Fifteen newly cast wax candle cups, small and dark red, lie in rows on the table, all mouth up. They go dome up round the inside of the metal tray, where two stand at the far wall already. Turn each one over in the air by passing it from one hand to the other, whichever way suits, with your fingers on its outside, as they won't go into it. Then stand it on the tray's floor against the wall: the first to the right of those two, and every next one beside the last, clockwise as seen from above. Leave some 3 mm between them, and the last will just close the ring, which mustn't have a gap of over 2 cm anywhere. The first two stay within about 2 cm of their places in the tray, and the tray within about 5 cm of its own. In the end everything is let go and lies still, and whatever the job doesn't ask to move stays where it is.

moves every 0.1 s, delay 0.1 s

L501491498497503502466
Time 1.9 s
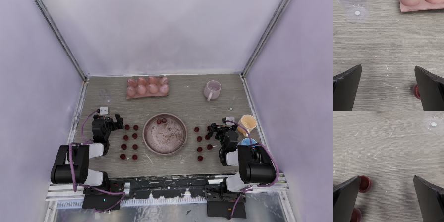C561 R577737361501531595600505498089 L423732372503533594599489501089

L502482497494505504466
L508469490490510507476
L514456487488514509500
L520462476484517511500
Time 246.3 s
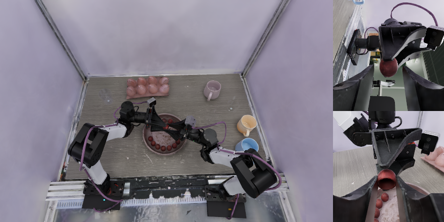C561 R499694339408482535535500594030 L500696340600502491502400502049

L500499501500500500475
R500499500500500500504 L500499501500500500475
L500500501500500500482
R500499500500500500490 L500500501500500500495
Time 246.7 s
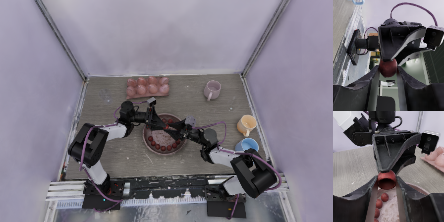C561 R499694339408482535535500594030 L500696341600502491502400501029

L500500500500500500495
R500499500500500500504 L500500500500500500495
L500500500500500500505
R500499500500500500490
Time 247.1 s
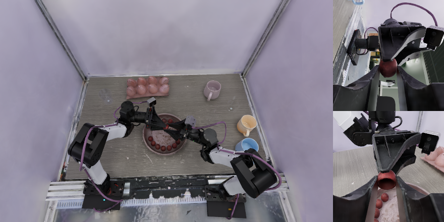C561 R499694339408482535535500594030 L500696341600502491502400501029

hold
R500499500500500500504
R501499499500500500526 L499500501
R502499499500500500525 L498500501
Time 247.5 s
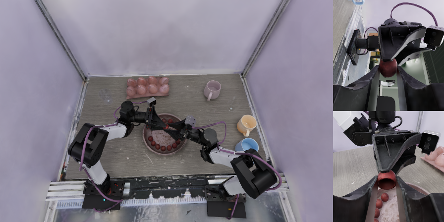C561 R499694340408483535535500594032 L500696341600502491502400501029

R508501497498501498521 L494501503500499503500
R513504495496502495500 L489503505501499506500
R523510495491504490500 L484506507502498512500
R530519497486507484500 L478510509504497518500
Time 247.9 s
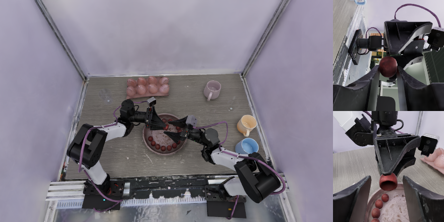C561 R501691339408483535536499593054 L499696341600505492505400500029

R533532499480508480500 L476518508503496523500
R532543500476508477500 L475529505501496526500
R531549502474508476500 L476541502499495529500
R532553502473508475500 L475546500498495530500
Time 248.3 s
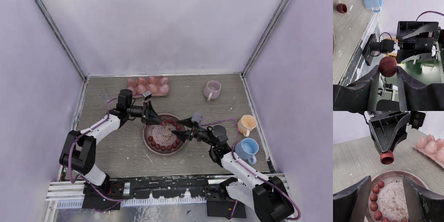C561 R510690339410498544544502590054 L494694347598522498521403491029

R532553501473508475500 L477546499498496530500
R533550500474509476500 L478543500499496530500
R534548500475509476500 L479542503500495529500
R535548499476509476500 L480544504500495529500
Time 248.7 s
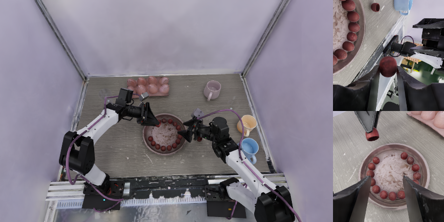C561 R518698341416526548552510585054 L489702348588547504547412490029

R535548500477509476500 L482546504499495529500
R534550500476509476500 L484544505500495528500
R534549500476509476500 L486543504500495528500
R534546500477509476500 L487542504501495528500
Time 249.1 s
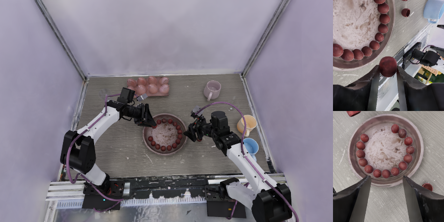C561 R527707342428550548561513578054 L484712350573567511568427491029

R535544500478510476500 L487541506501494528500
R535543500479510477500 L487541507502493528500
R535544499479510477500 L487541507502493528500
R534543499479509477500 L486541506502493528500
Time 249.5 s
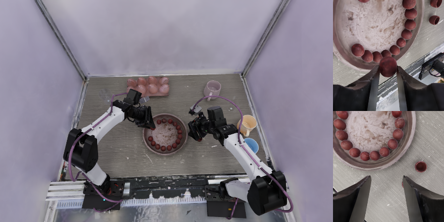C561 R534716344445572543570512570054 L481720352554583516584447491029

R532542499479509477500 L487540506502492528500
R530539498480508479500 L488537505501491526500
R525532497484507482500 L489531504500492521500
R521529494485506484500 L490527503500492519500
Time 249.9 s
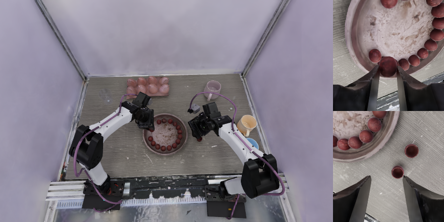C561 R541725346464587534578508562054 L479729353532592521595470491029

R517525494486506485500 L490524502500492517500
R514523494487505487500 L492522501500492516500
R512523493487506488500 L493521499500493514500
R508519491489504491500 L493518499499494511500
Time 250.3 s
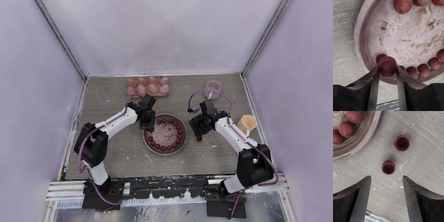C561 R546729347476593528581503558054 L478733354518595525598483493029

R506518491490504492500 L492517498498494510500
R505517491490504492500 L493517498498494510500
R505519491489505491500 L494518498498494511500
R504520491489505491500 L495519496499494512500
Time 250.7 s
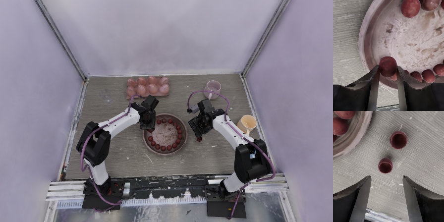C561 R547732348483596524583501556054 L477735355510596527599491496029

R504517490490504493500 L495517496498495510500
R504514489492503495500 L494515496498495507500
R504511490493503496500 L494512497497495505500
R503510491494502497500 L494511497497496504500
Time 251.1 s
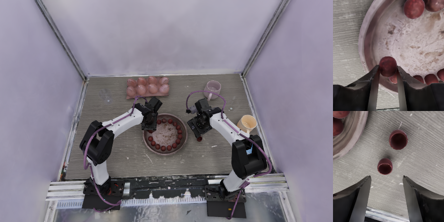C561 R548734347487597520584500554054 L477736355504596528600497496029

R503510491494502497500 L494511497497496504500
R502510491494502497500 L495512497497496504500
R502509492495501497500 L495511497497497503500
R501506494496501498500 L497507497498498502500
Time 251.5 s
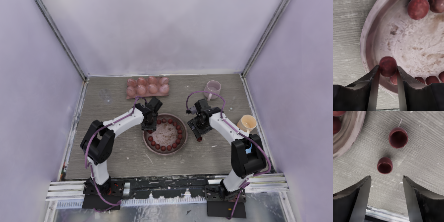C561 R548735346489598517585500553054 L477738354502596527600499498029

R501503497 L498502498
hold
hold
hold
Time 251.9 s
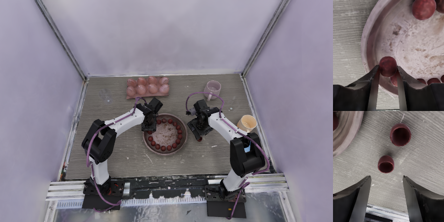C561 R548737345491598515585500553054 L476739354500597526600500500029

hold
R499506500 L498505501499500501500
R498512499 L498510503
R499517500 L498514503
R499520500 L499516502
R499519499 L500514502
R500517498 L500513501
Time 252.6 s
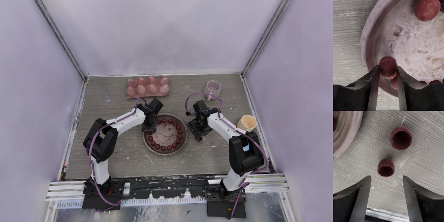C561 R548739345491599514585500553054 L476741354499597525600501500029

R499515499 L499514500
R499515499 L498516499
R500516498 L498516499
R500517498 L498516499
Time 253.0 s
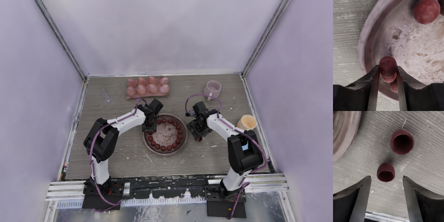C561 R548742345491599515585500553054 L476743354500597525600500500029

R500514498 L499513500
R500511498 L499511500
R500508498 L499509500
R500507498 L498508499
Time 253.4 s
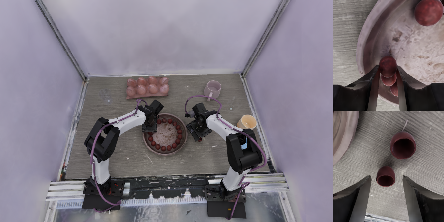C561 R548744345491599515585500553054 L476744354500597525600500500029

R500507497 L498508499
R500507497 L498508499
R500506497 L498505499
R500503499 L499502500
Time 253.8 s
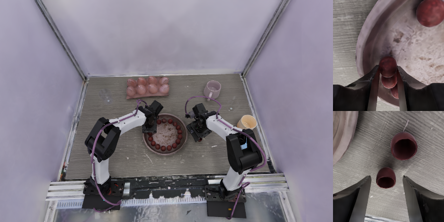C561 R548745345491599515585500553054 L476746354499597525600501500029

hold
hold
hold
hold
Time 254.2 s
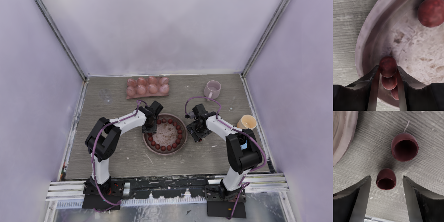C561 R548746345491598515585500553054 L476747354499597525600501500029

hold
R500500499500499500468 L500500500500500500514
R500500499500499500468 L500500500500500500505
R500500499500499500477
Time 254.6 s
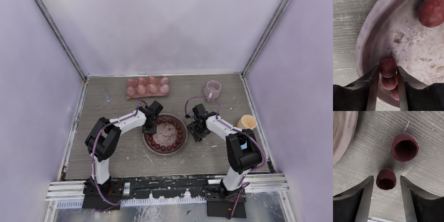C561 R548746345491598515585500553038 L476747354499597525600501500035

R500499500500499500494 L500499500500500500494
R500499499500499500494
R500499499500499500494
R500499499500499500504
hold
L500495501
L501491502
R500493499 L501480501
R500486499 L501469501
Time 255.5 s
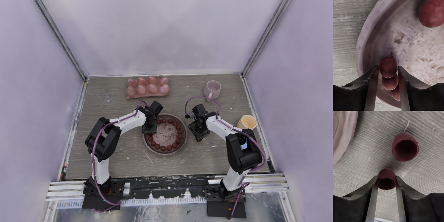C561 R548746345491598515585500553029 L476747354499597524600501500033

R498476499503498503500 L503463502500501495500
R495467499505497506500 L504460503500501491500
R489458502511495511500 L504458500498503484500
R483456502515493517500 L507457499497504478500
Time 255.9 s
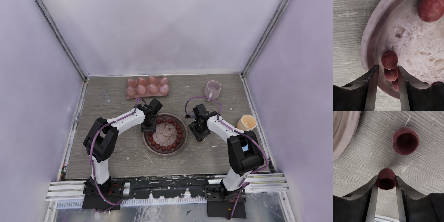C561 R548742344489598517584500554029 L475742354501597522600499500033

R479460499516492520500 L511456498497505474500
R476464498516491521500 L513458495496507472500
R473465502518490522500 L515462490495508471500
R470465505519490523500 L516465487495509471500
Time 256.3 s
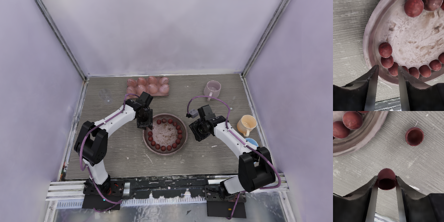C561 R543732342473592528580505560029 L475731355521596521598479500033

R469464506520490524500 L516466486495509471500
R467462507521490524500 L518464488496509470500
R465461508521490524500 L519462489496509469500
R464460508522489525500 L519461489496509468500
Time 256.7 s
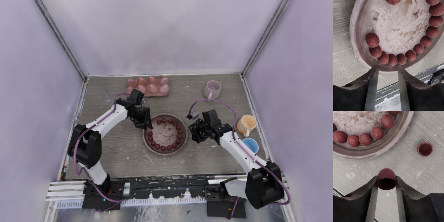C561 R537725340454580538574511567029 L476725353543589514590457498033

R463459508522489525500 L520460488497509467500
R462459506522489526500 L520459486497509467500
R461457506522490526500 L520457486497509467500
R460455506522490527500 L521456486498510467500
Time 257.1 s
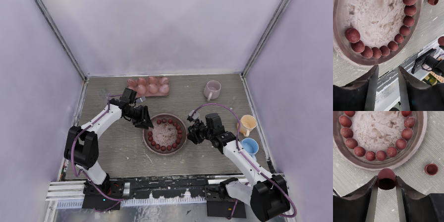C561 R529718339437563545565512575029 L479719351564576508577436499033

R460453506522490527500 L521456486498509466500
R461451506523489527500 L520456485497509466500
R461449506523489527500 L520455485497509466500
R462448505524489527500 L520453486497508466500
